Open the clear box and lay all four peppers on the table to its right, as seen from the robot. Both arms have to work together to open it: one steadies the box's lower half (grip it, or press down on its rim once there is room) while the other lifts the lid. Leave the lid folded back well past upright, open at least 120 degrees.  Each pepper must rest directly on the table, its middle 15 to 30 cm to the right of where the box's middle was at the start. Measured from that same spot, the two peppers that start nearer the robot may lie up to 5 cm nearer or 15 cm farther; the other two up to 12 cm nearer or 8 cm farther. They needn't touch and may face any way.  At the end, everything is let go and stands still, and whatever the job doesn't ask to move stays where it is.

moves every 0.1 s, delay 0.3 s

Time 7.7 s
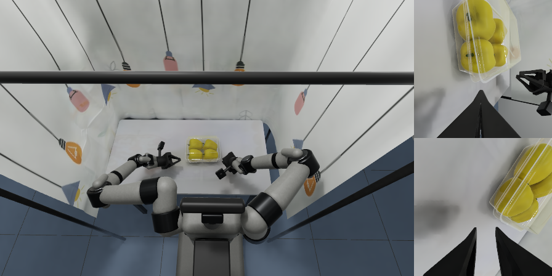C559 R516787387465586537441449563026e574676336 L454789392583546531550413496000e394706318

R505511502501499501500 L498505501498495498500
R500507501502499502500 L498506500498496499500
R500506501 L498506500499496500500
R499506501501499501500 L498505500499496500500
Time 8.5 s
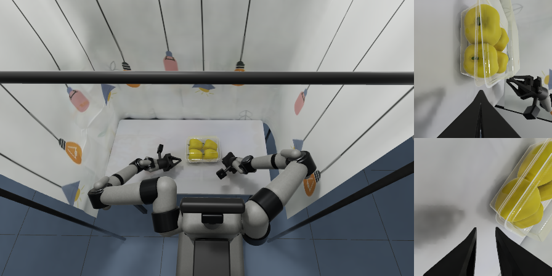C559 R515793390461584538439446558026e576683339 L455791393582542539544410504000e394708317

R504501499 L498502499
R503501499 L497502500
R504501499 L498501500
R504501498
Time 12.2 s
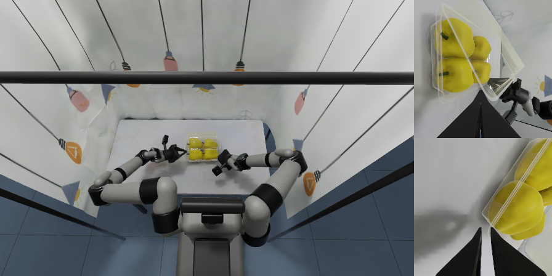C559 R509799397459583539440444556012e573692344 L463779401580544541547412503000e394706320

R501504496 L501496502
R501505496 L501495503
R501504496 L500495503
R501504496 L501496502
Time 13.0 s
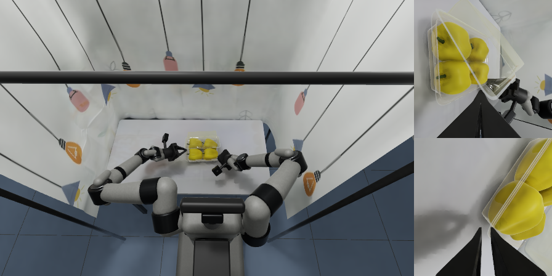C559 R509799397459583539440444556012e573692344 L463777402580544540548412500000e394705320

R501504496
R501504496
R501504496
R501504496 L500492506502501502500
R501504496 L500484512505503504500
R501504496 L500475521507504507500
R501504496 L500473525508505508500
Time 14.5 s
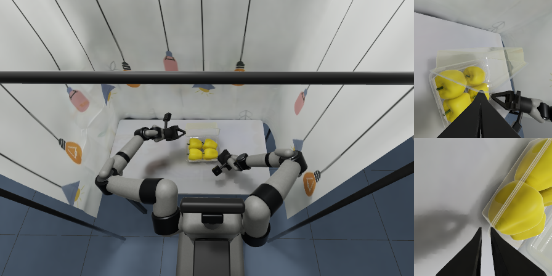C559 R509799397459583539440444556012e573692344 L462763423575553539564427475000e400704331

R500504496 L506499535508508506500
R501504496 L506502534507508506500
R501504496 L505504531506508505500
R501504496 L504503527506508504500
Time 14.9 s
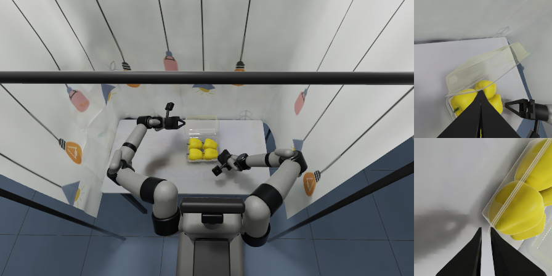C559 R509799397459583539440444556012e573692344 L461761438573558538569438462000e409706341

R501504496 L495492511504505502540
R501504496 L487481496502502500540
R501504496 L477474488501500499540
R501504496 L470477485500499499540
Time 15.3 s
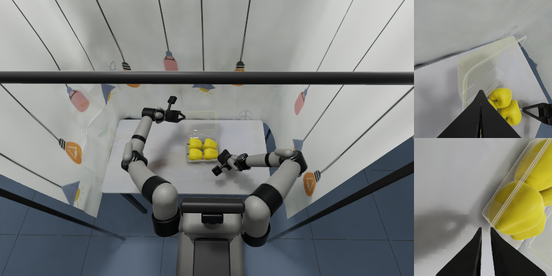C559 R509799397459583539440444556012e573692344 L460764449571561535570448451004e418706350

R501504496 L472480483499500499540
R500504496 L474480483499501499534
R501504496 L478480486499501499518
R501504496 L482482488499501499507
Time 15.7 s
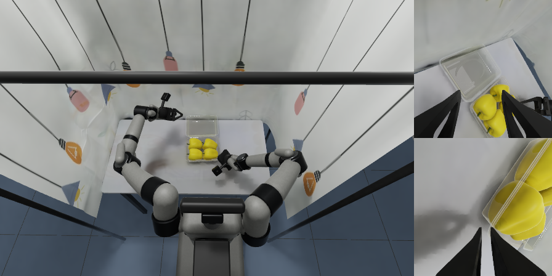C559 R509799397459583539440444556012e573692344 L451755446571560537570449450063e413702346

R501504496 L492490492
R501504496 L500497495
R501504496 L503501496
R501504496 L505501496
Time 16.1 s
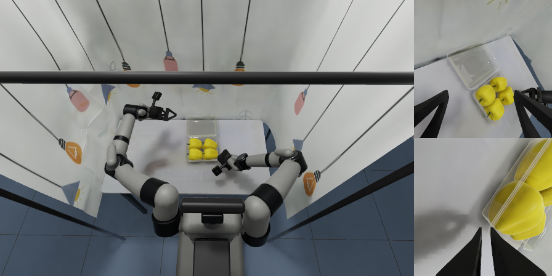C559 R509799397459583539440444556012e573692344 L442748442570561537570449450088e408697342

R501504496 L504502497
R501504496 L504502497
R501504496 L502501498
R501504496 L501501499
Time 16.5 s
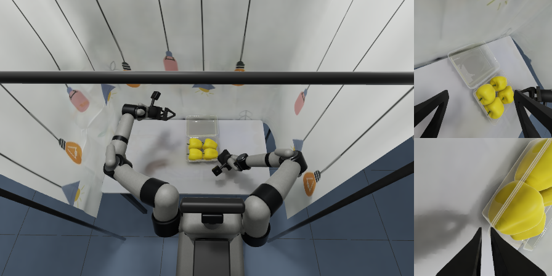C559 R509799397459583539440444556012e573692344 L442747441571561537570449450088e408696341

R501504496
R501504496
R501504496
R501504496
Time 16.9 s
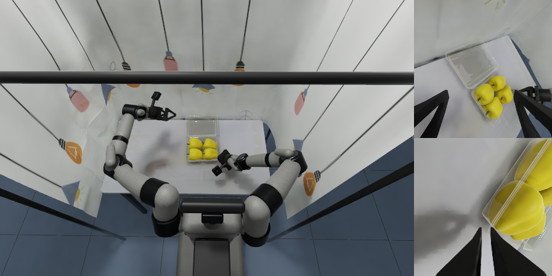C559 R509799397459583539440444556012e573692344 L443747441571560536569448449088e408696341

R501504496
R501504496499500499515
R501504496499500499515
R501501496499500499513
R498497498
R503489495498501500500
R507482492497502500500
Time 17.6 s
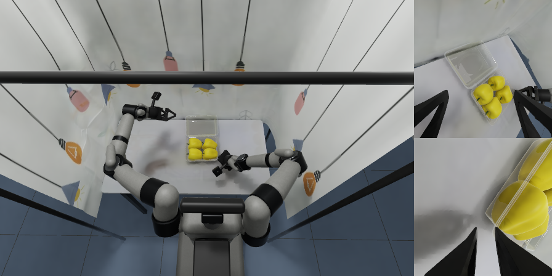C559 R510800397460583539439444557025e573692344 L443747441572560536569448449088e408696341

R506476498494509500500
R502472508492514499500
R493472512491516500500
R491473513491516500500
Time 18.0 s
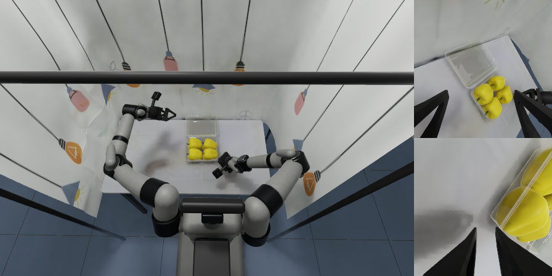C559 R511798392461586534440449562026e574689343 L443747441572560536569448449088e408696341

R491479513491516500540
R488481512490515500540
R484484514490515500532
R480486514490515500513
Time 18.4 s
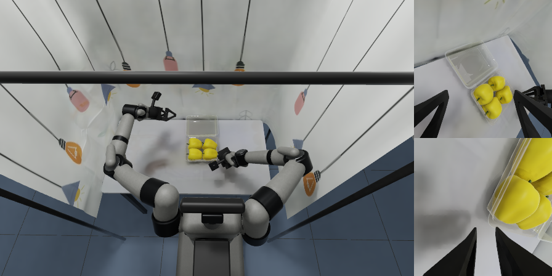C559 R510791394469591527455461580032e574685342 L443747441572560536569448449088e408696341

R480487516490515499500
R480490513489515499500
R478489513490515500500
R478489512490514501500
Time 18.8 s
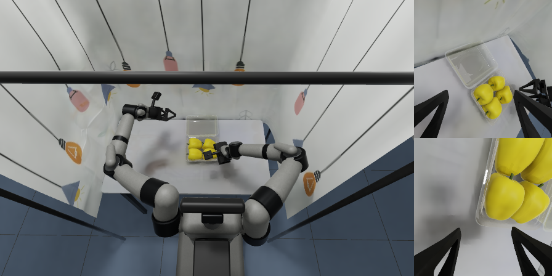C559 R506787398476595518475475594070e571685345 L443747441572560536569448449088e408696341

R485492508494508501500
R488495508494509500500
R489496508492512499500
R488494509495508500500
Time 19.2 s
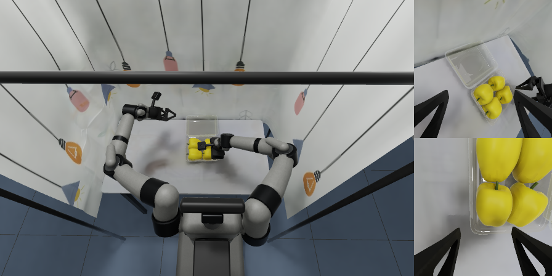C559 R500785402479597508494490599071e564688350 L443747441572560536569448449088e408696341

R489497504
R494501503
R496502504
R496501505
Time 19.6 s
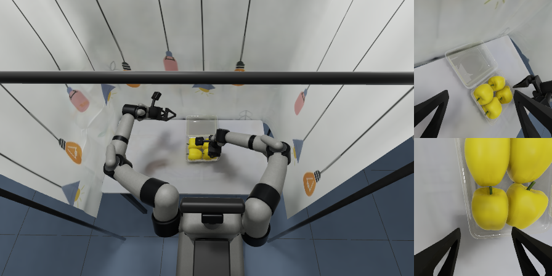C559 R498785403481598502505499600071e560690353 L443747441572560536569448449088e408696341

R495501506
R495500507
R496498506
R495495506
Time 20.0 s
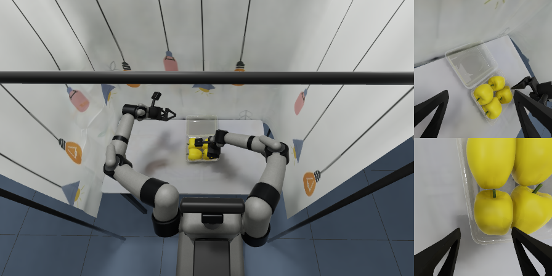C559 R497788402481598500506501600071e559692353 L443747441572560536569448449088e408696341

R496494506
R496493506
R496493506
R496493506
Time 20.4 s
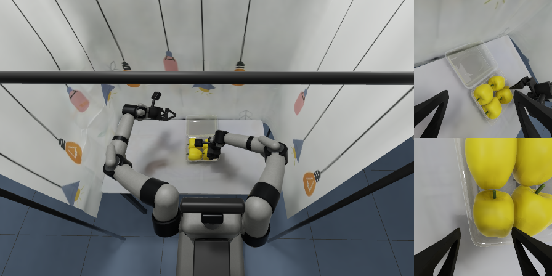C559 R497789403481598500506501600071e559693354 L443747441572560536569448449088e408696341

R497495505
R497496504
R498497503
R499498502
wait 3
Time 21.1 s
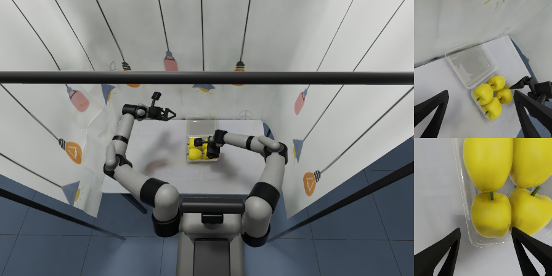C559 R496789404480598501506500600071e558693354 L443747441572560536569448449088e408696341

R496503504
R493506507500499501500
R493514504
R497522497
R499522494
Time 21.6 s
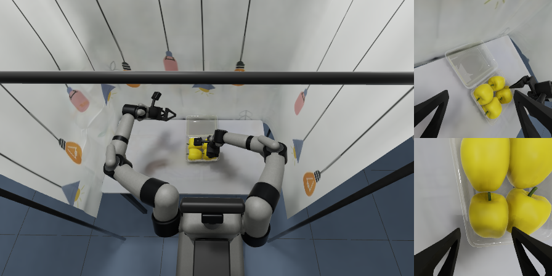C559 R496788405480598503506499600071e558694354 L443747441572560536569448449088e408696341

R500518496
R501512497
R502509497
R501506497499500499460
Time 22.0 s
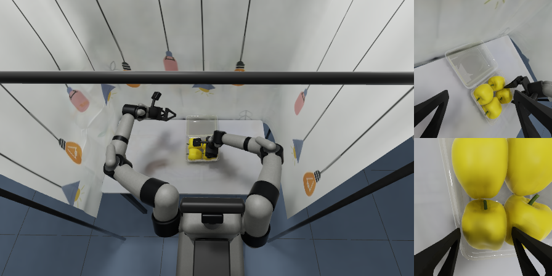C559 R494794406479598502505499600071e556698355 L443747441572560536569448449088e408696341

R501505498499500499460
R502505497499500499460
R503505497499500500460
R504503497499500500460
